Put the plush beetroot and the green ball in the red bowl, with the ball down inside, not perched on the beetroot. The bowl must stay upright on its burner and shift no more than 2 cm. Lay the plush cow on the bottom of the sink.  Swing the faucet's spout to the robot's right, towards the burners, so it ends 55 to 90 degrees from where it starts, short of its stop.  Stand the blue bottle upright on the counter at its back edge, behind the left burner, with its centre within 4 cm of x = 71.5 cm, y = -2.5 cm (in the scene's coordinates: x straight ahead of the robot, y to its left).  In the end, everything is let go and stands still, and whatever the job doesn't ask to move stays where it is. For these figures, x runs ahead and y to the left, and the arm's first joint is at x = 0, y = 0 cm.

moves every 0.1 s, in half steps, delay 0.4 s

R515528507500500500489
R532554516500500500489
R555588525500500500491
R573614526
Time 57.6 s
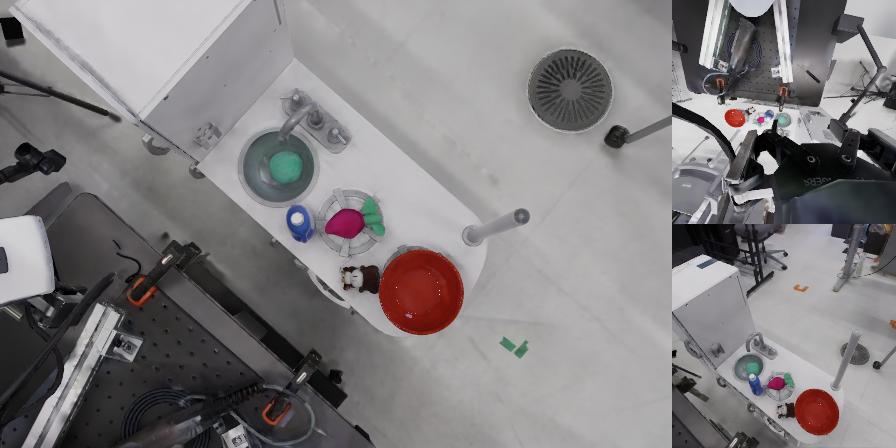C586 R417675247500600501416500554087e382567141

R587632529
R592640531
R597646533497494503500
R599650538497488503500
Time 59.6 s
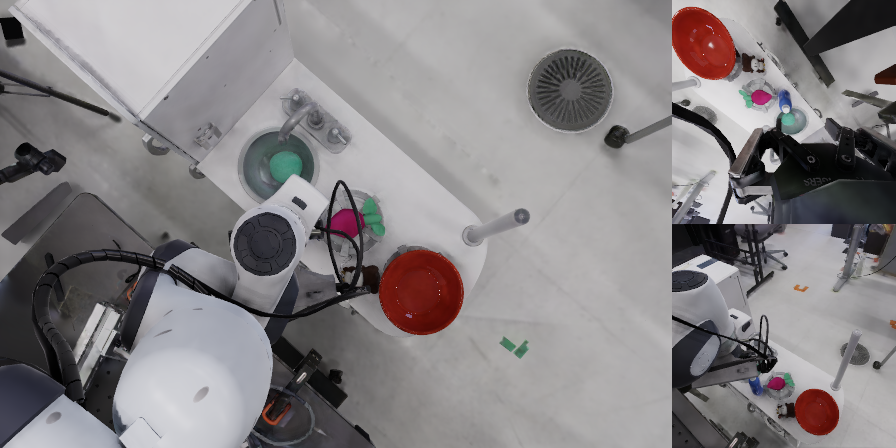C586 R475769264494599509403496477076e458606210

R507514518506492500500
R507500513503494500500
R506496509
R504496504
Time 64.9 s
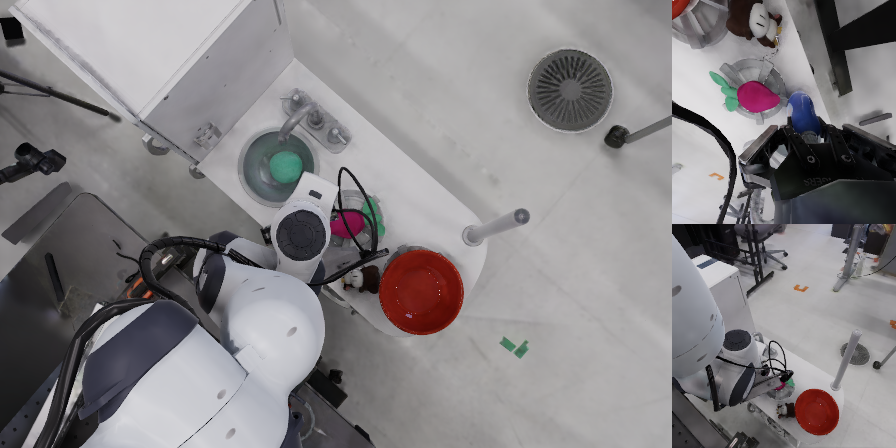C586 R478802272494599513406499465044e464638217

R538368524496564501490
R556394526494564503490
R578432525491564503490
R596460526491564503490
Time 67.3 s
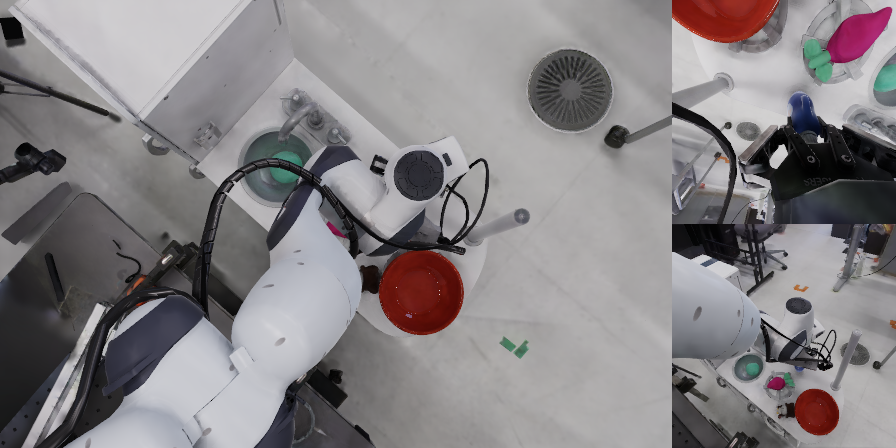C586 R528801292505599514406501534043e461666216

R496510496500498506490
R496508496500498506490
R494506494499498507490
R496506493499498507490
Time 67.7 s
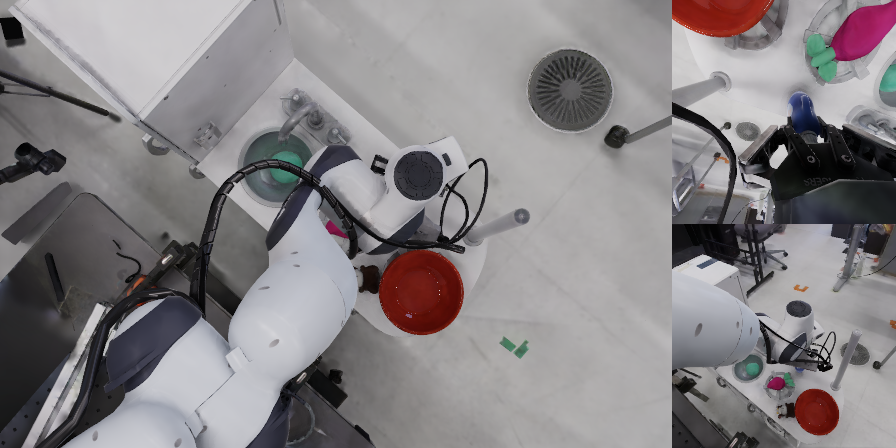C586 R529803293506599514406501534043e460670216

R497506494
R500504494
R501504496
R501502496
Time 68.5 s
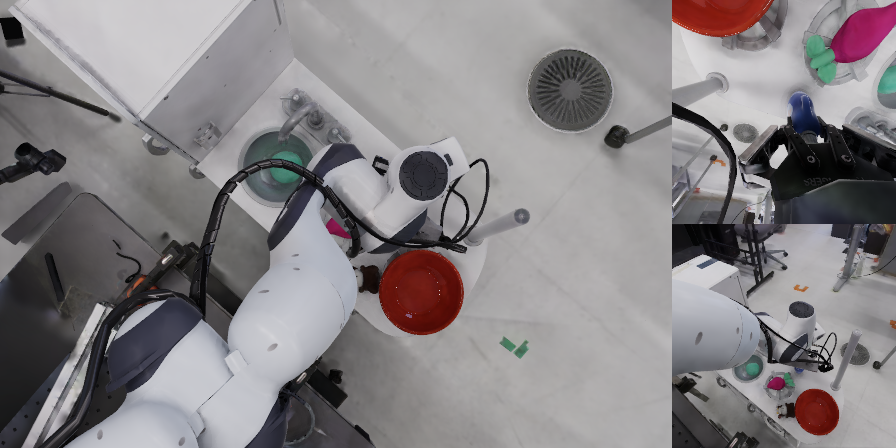C586 R528804292503599513406498533043e459672215

R497500500500500500540
R499498499500500500540
R499498499500500500540
R499498499499500499537
R497484497499500499528
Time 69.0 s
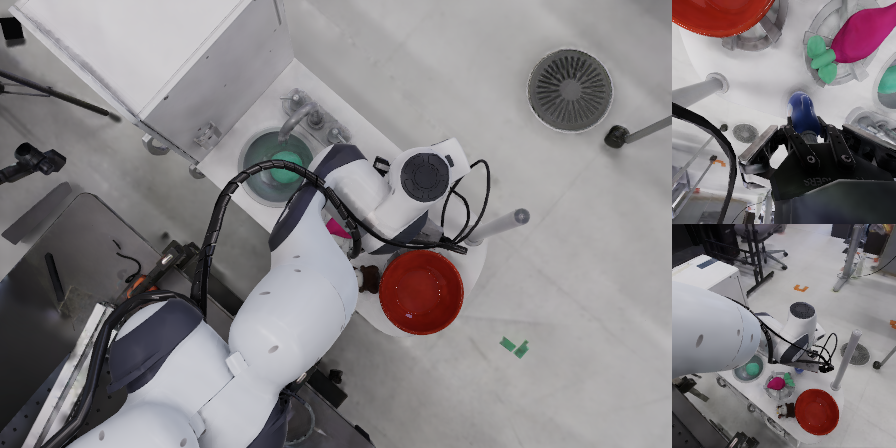C586 R528804292503599514406498533047e459672215

R499470496499500499519
R497450491499500499510
R497432489
R494410483
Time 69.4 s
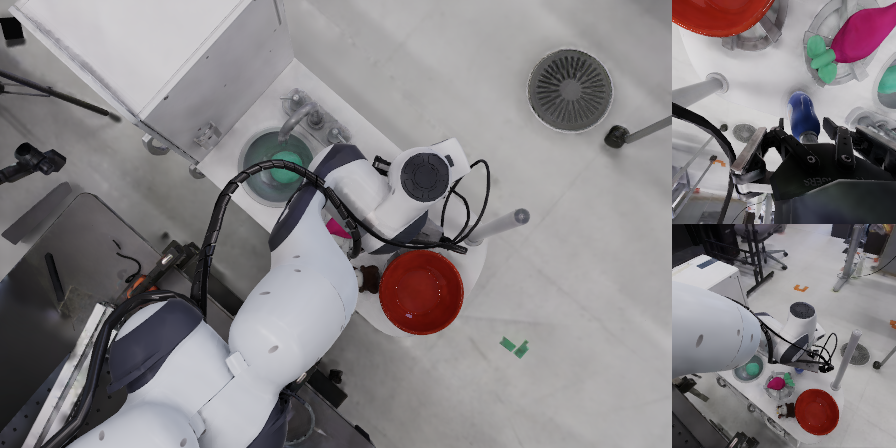C586 R528804293503599514406498533083e460671215

R490394479
R466372494494500500500
R443354508493498501500
R408356529487496501500
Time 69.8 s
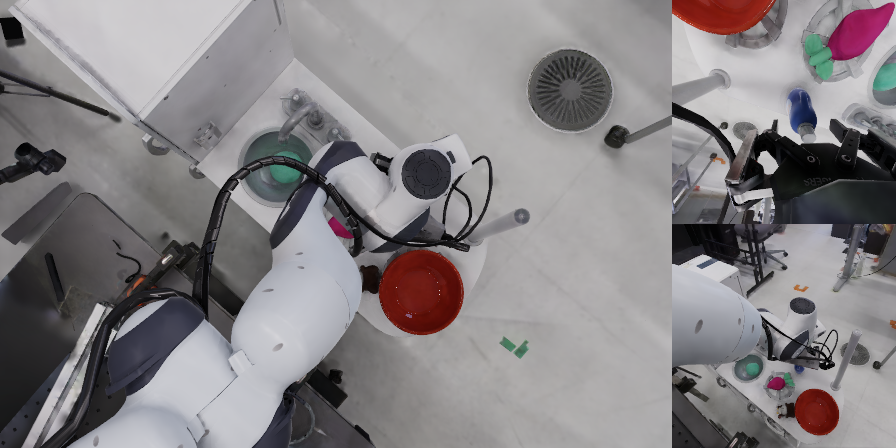C586 R529798294503599515405498532087e461664216

R378366541484494501500
R348398545480494503500
R337428540476492501500
R336472527476492498500
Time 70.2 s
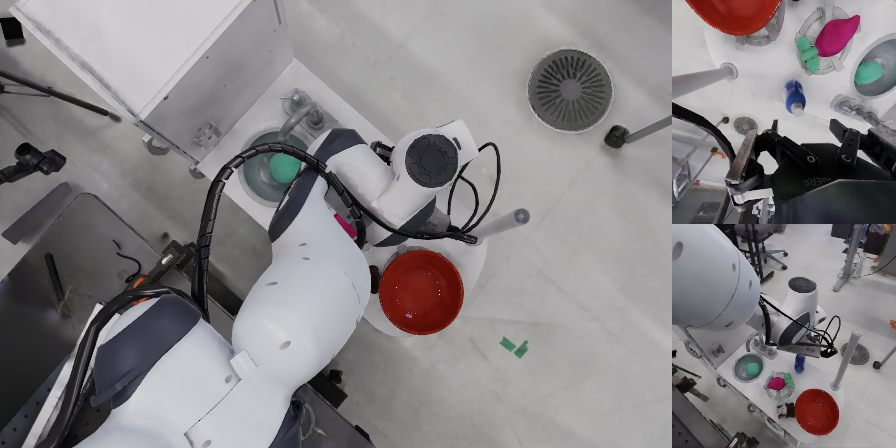C586 R523778300502599514404497529087e461645220

R341504518477492497500
R360548506482496496500
R377578500487500493500
R424602494492502491500
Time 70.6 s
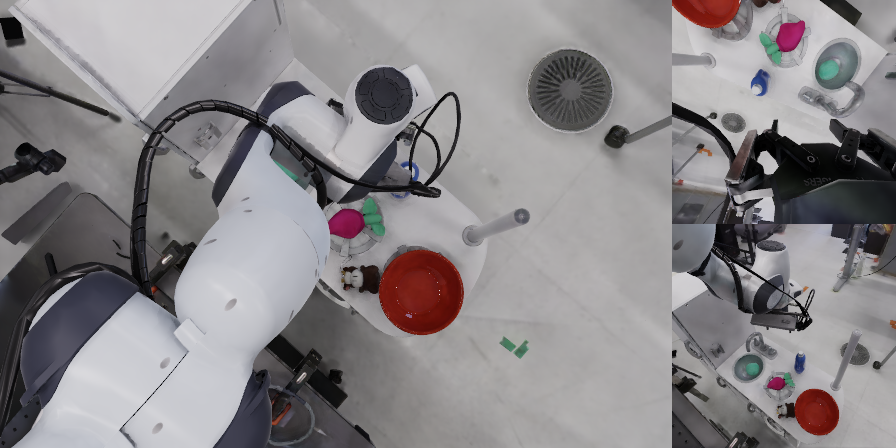C586 R501769311497600508403496524087e455634226

R460618494497504491500
R503604492502504490500
R531586495503504489500
R552552488504504490500
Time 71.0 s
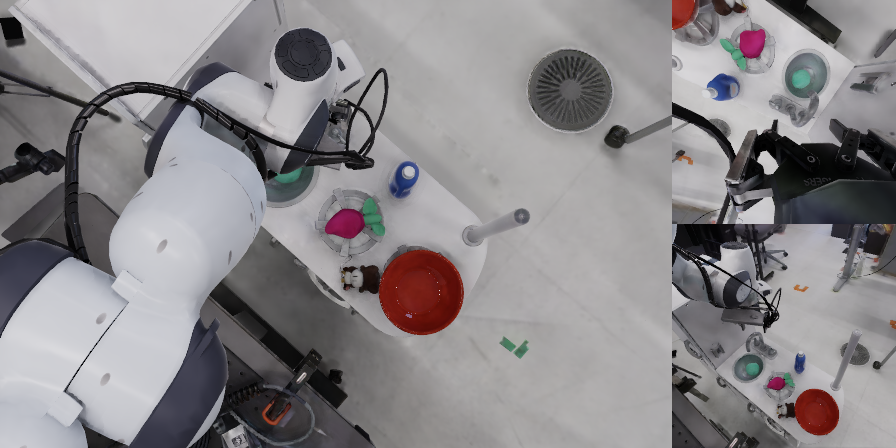C586 R477777313496600500402496521087e446634233

R562526481504502490500
R568508472503502492500
R571500467504500493500
R572500465504500493500
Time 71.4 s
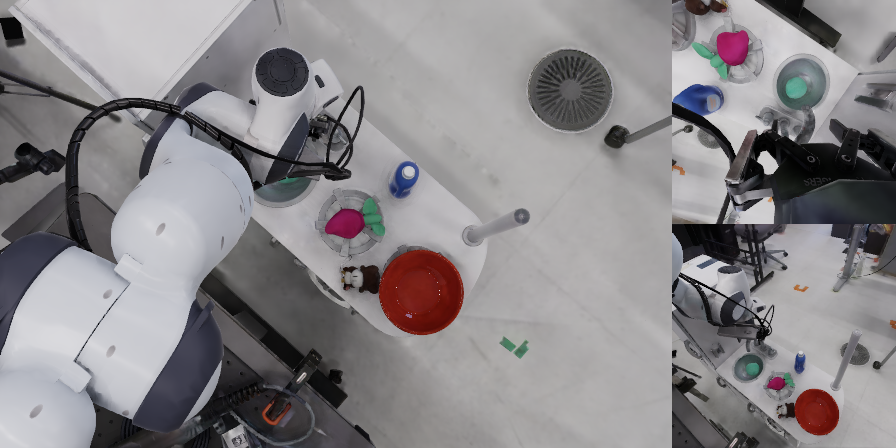C586 R476792309496600498403497523087e445643234

R572500468504498493500
R572500474504498493500
R574500481503498494500
R575500491503498494500
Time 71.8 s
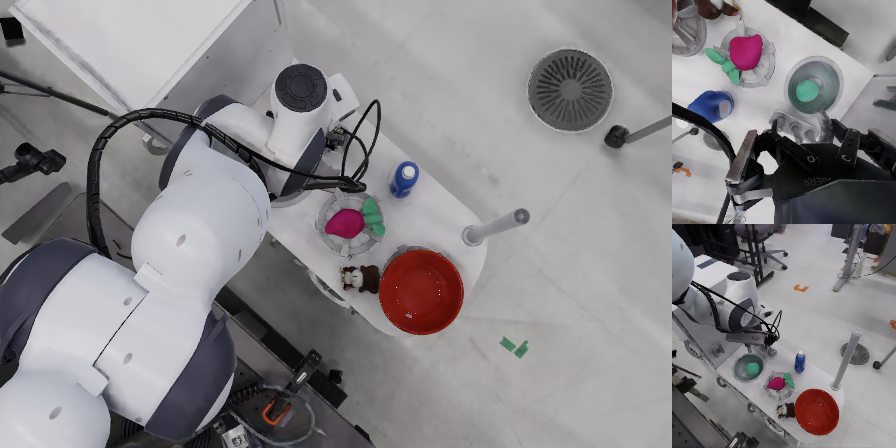C586 R483792305497600499403497524087e448644232

R578500502503498494500
R557504506
R535506507
R518508507
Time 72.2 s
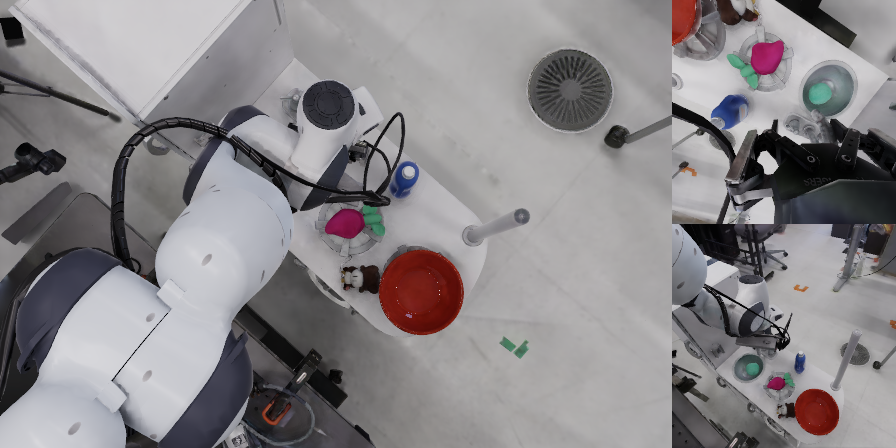C586 R494791301498600500403498524087e452645229

R508508506
R507506504
R507504504
R507502504
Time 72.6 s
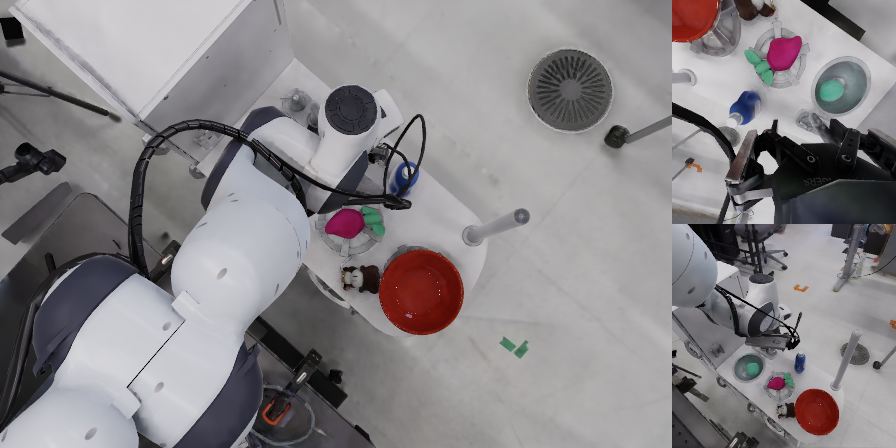C586 R499791301499600501403498523087e453647228

R506502503
hold
hold
hold
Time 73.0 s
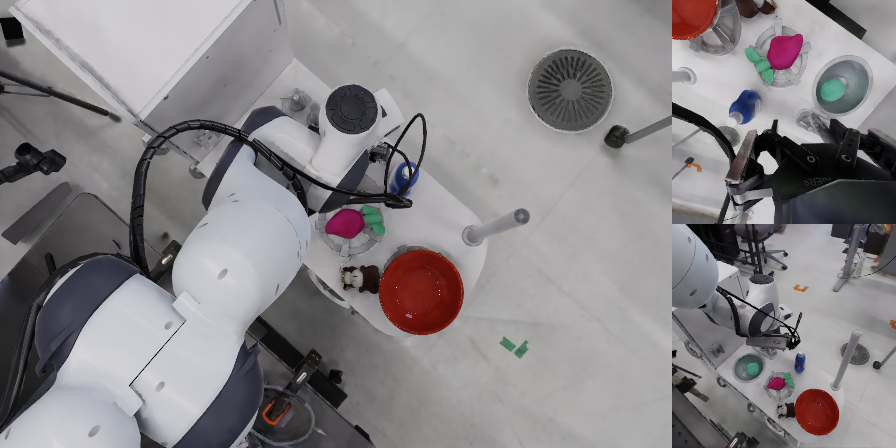C586 R499792301499600501403499523087e453648228

hold
hold
hold
R479500487500502500489
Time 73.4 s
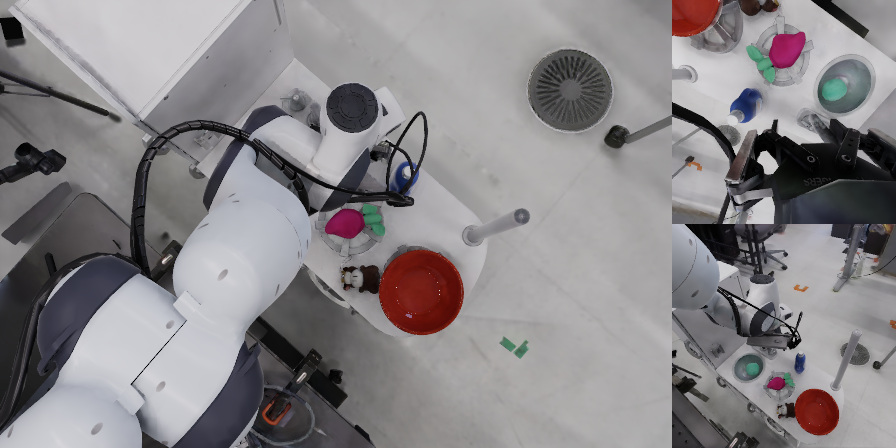C586 R500792302500600501403499522087e453649228

R458500477500502500489
R431514464503518500491
R411522455507536499500
R394530458509552497500
R387532462510562496500
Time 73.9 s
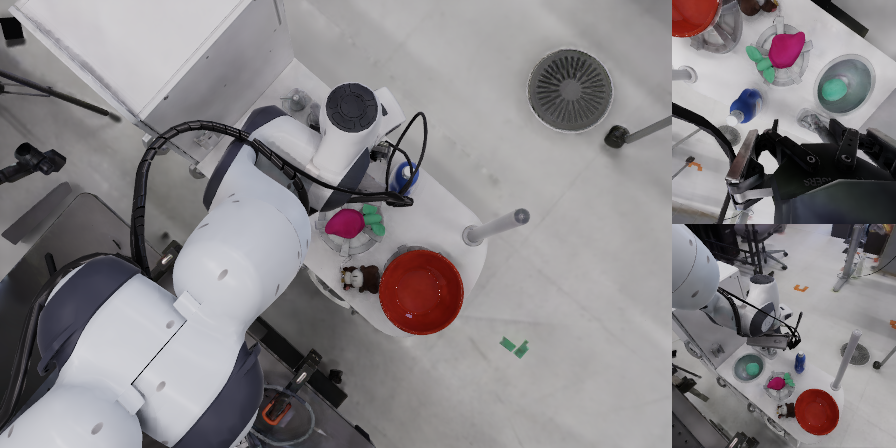C586 R499793301499600500403499523076e453649228

R390534474509566494500
R394536486510570493500
R421540494509556492500
R445548498507542490500
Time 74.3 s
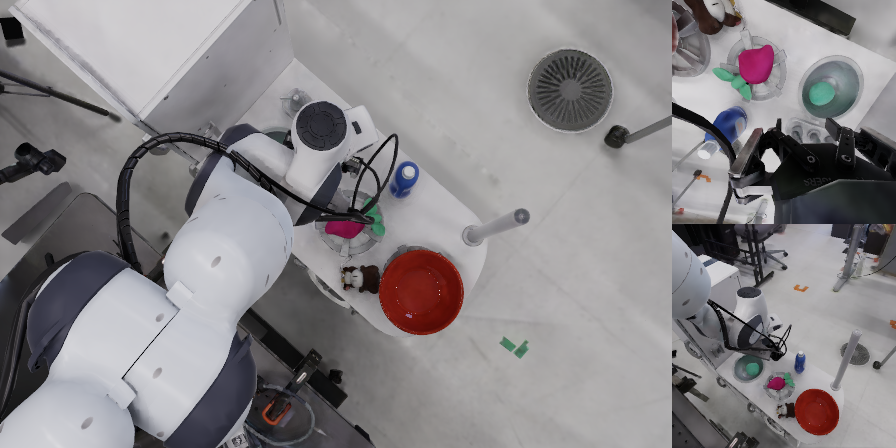C586 R482802298498600505412496547076e448648232

R480534494506526492500
R507518493504514493500
R524504496504508493500
R530496499504506493500
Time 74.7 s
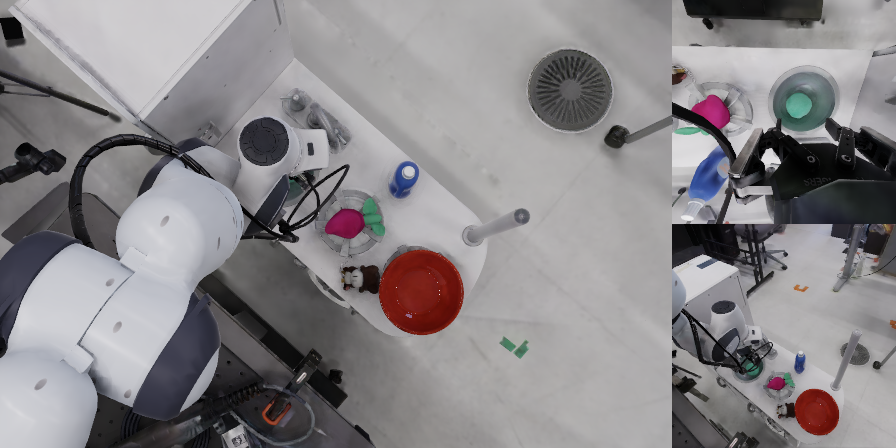C586 R467808299500600507426495567076e441650236

R525494500504504493500
R520494500503504494500
R514496497503502494500
R506498497
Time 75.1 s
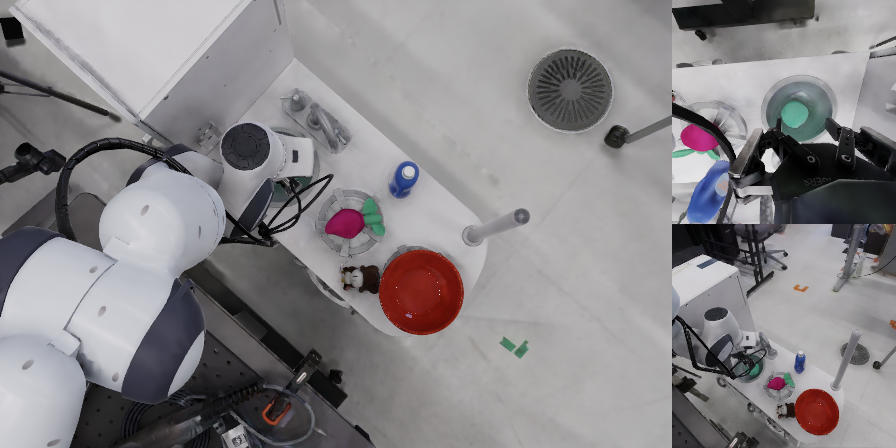C586 R465811298502600507429496571076e437653238

hold
R496500496
R497500494
R497498494
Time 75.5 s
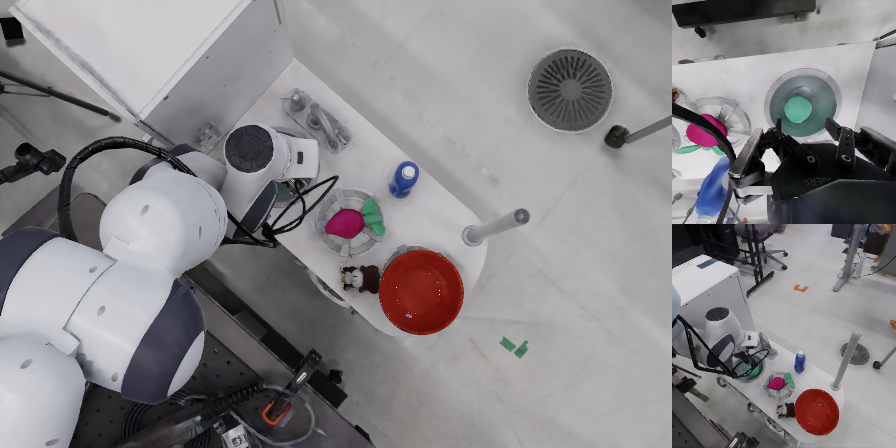C586 R468810298504599509431496572076e437653238

R500498494
R500496497
R500496497
R499496499
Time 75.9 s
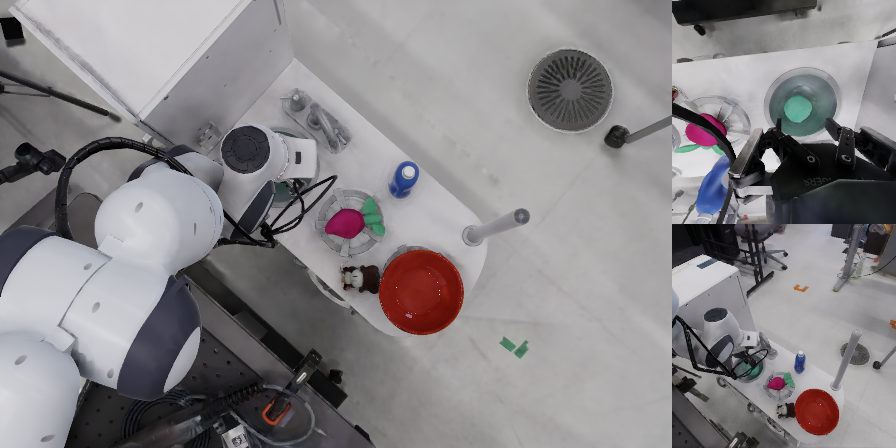C586 R468811298505599509431497572076e436653238

R500496500
R500496500
R499522501
R500548503
R500570506
R503586511501498501500
R506586514
R506582517
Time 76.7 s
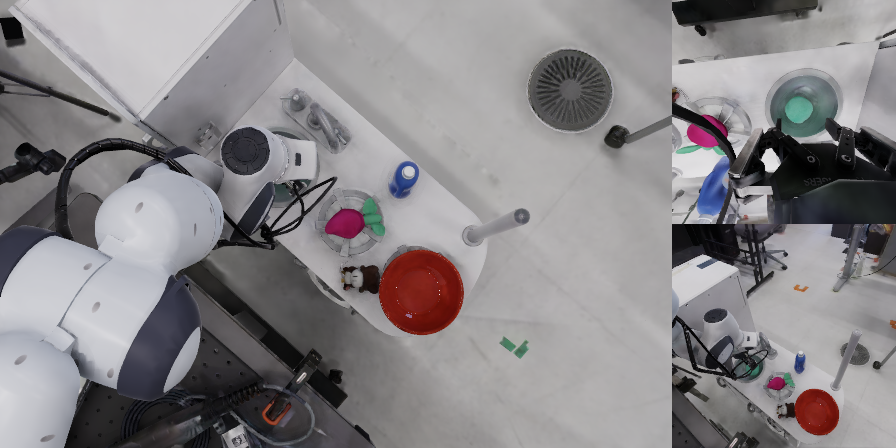C586 R467812297505600509431497572076e436656238

R508570517
R508560517
R508550517
R508542514
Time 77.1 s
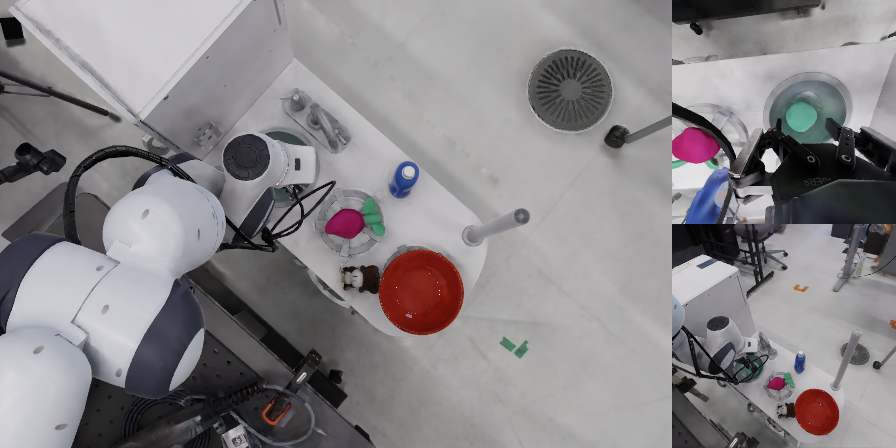C586 R467821297505599509430497571076e435663236

R508538511
R507534510
R507528507
R506524506
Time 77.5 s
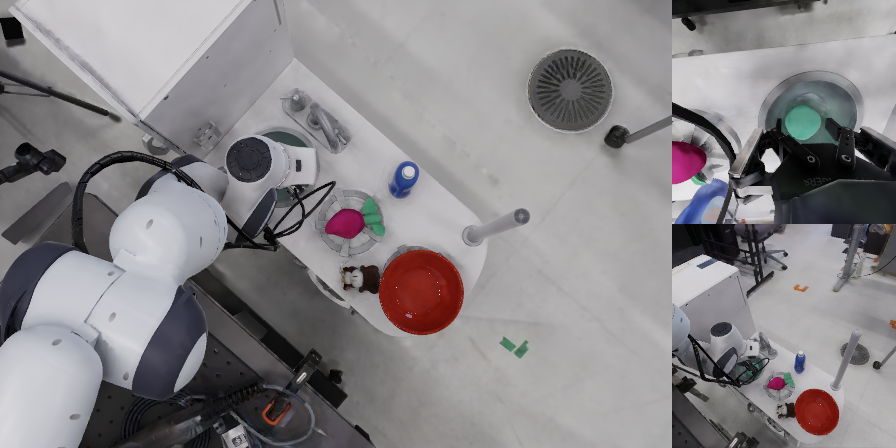C586 R467826298505599510430497571076e434670235

R506520503
R506516503
R504516501
R506514500
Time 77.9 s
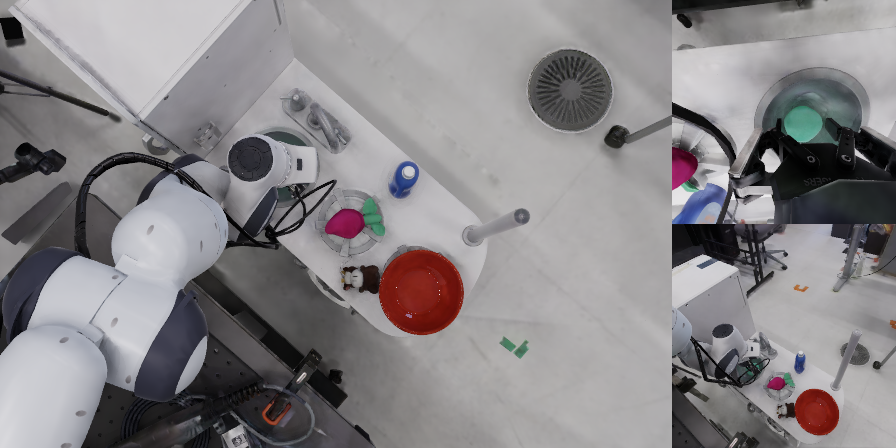C586 R467828299505599510430496571076e434673233

R506512503
R506506509
R504502510
R501498510
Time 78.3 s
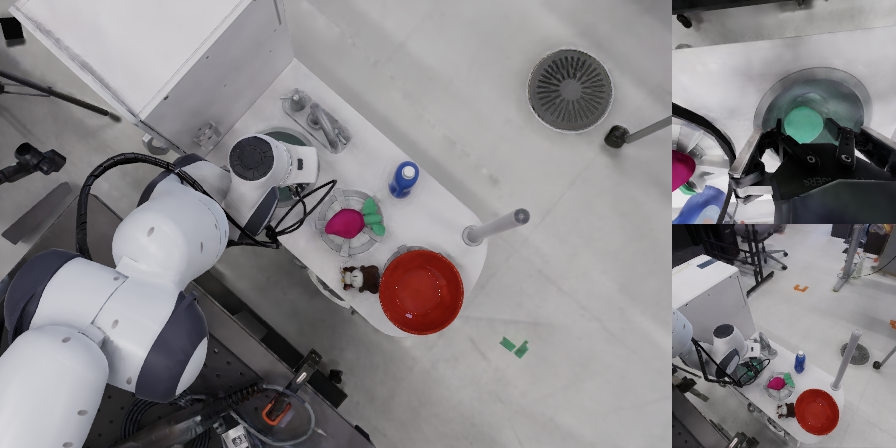C586 R467830298505600509430497571076e434675233

R499498507
R496498504
R494498500
R496498499
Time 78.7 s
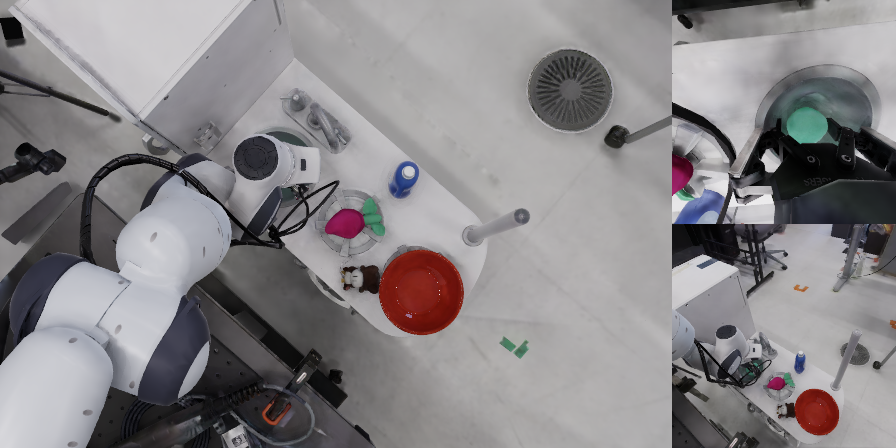C586 R469831299505599509430497571076e434676232

hold
hold
hold
hold
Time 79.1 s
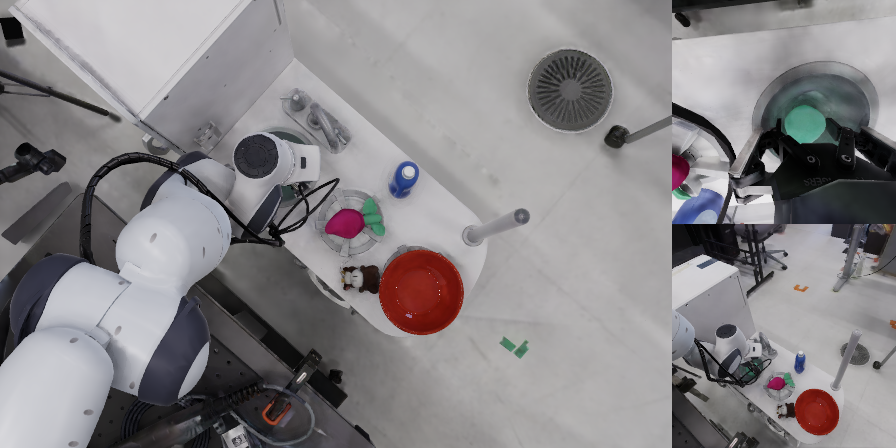C586 R468831300504599510430496571076e434677232

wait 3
R499498496500500500460
R500498497500500500460
R500498497500500500460
R500496500500500500460
R500496500500500500460
R500496500500500500460
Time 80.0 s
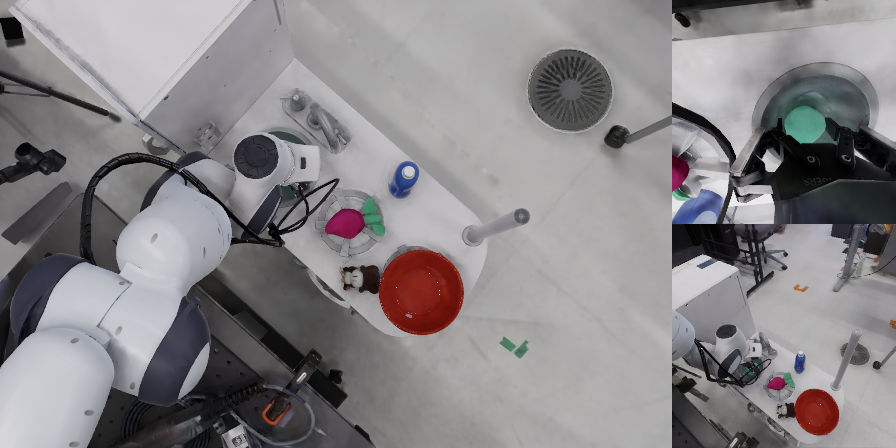C586 R468831299504599509430496571064e434677232

R500496500500500500460
R500496500500500500460
R500476500
R500456500
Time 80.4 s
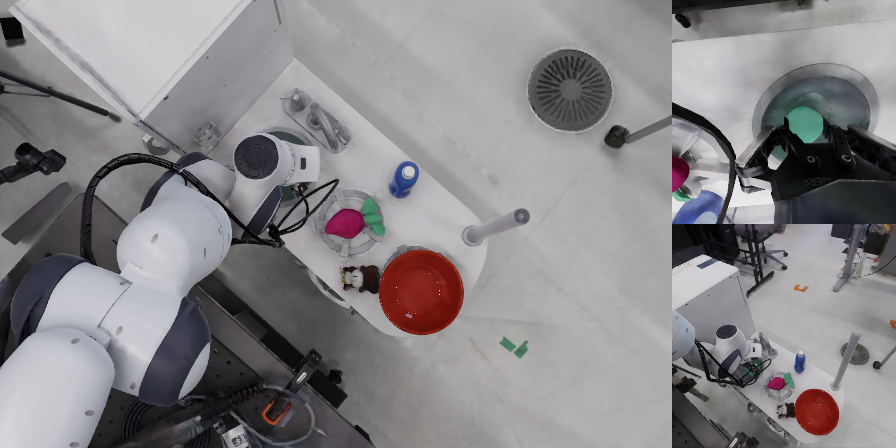C586 R468831299504599509430496571054e434676232

R501432501
R500412500
R504394493
R507380485
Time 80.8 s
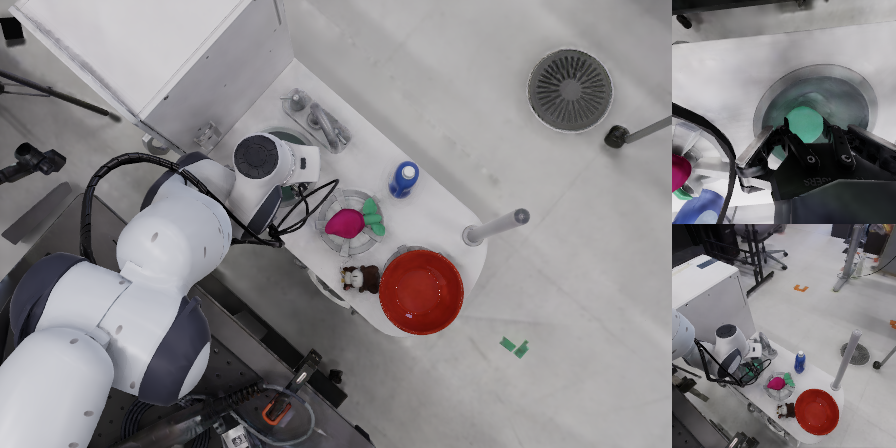C586 R468828299504599509430496571054e435672233

R529370458497502500490
R550364434497504500490
R574368410494510500490
R590376392492516497490
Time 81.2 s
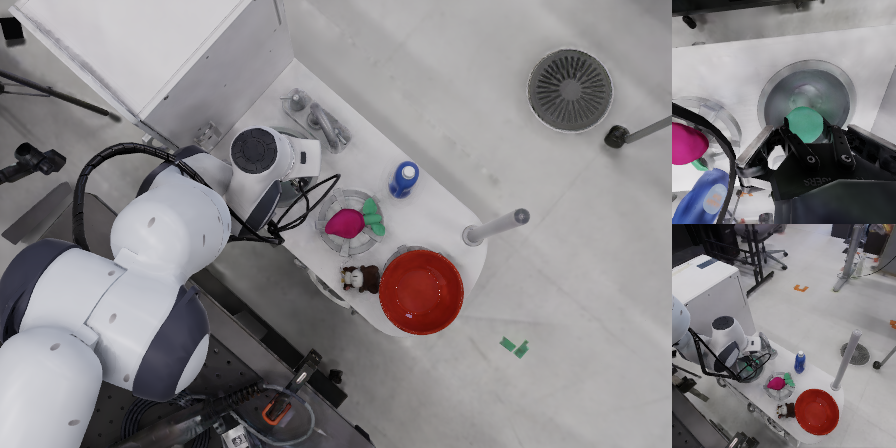C586 R469817300504599510430496571054e437661236

R601392384490520496490
R607406381490520496490
R613424381490520496490
R618438381490520496490
